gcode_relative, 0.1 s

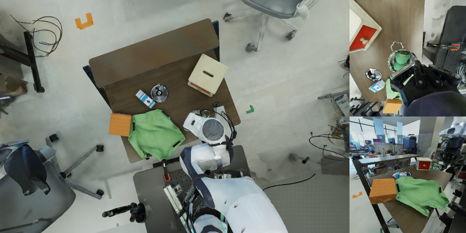R 476 -65 114, 0 0 -100, -100 -7 0, 7. Camera 501 54 1126, 6 -2 -100, -22 -98 0

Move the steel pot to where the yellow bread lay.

G91 G1 X1.7 Y-11.4 Z-1.9 A0.0 B0.0 C0.0 S0.2
